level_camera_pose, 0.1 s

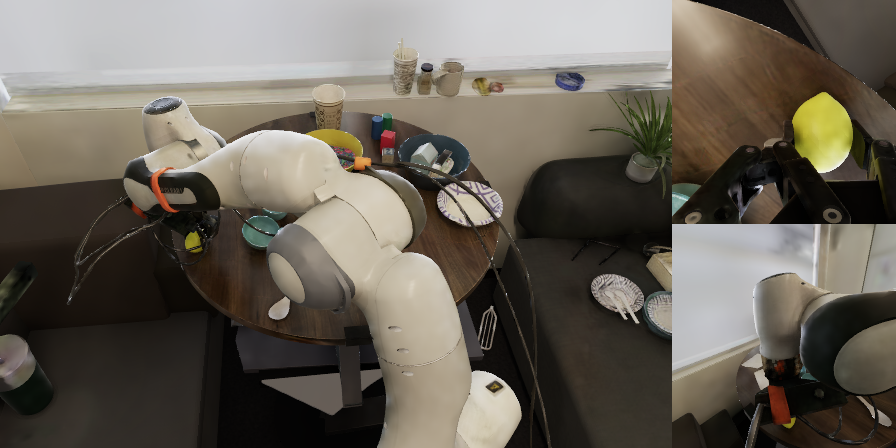R -304 870 815, -1 100 0, -86 -1 50, 46. Camera 897, 0 71 70, 100 0 0
R424718454499600500414499550046

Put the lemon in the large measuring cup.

R424717454500600500414500550006
